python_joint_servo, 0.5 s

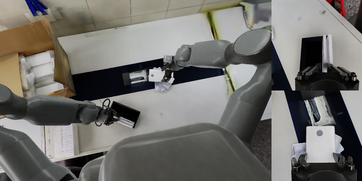R joints 45 54 -131 88 74 -11 -23, 472 -244 51, 7 22 -97, 96 -27 0, 72. L joints 141 57 -58 -118 -29 11 7, 260 64 72, -5 -44 -89, -81 54 -22, 16. Camera 113 -4 1081, 28 -5 -96, -19 -98 0
right.servo_j([0.789, 0.938, -2.279, 1.542, 1.298, -0.193, -0.401])
right.gripper.move(0.072)
left.servo_j([2.455, 0.999, -1.009, -2.061, -0.510, 0.186, 0.123])
left.gripper.move(0.016)

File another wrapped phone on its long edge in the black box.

right.servo_j([0.867, 0.919, -2.293, 1.588, 1.298, -0.220, -0.427])
right.gripper.move(0.059)
left.servo_j([2.379, 0.960, -0.990, -2.133, -0.510, 0.196, 0.146])
left.gripper.move(0.030)
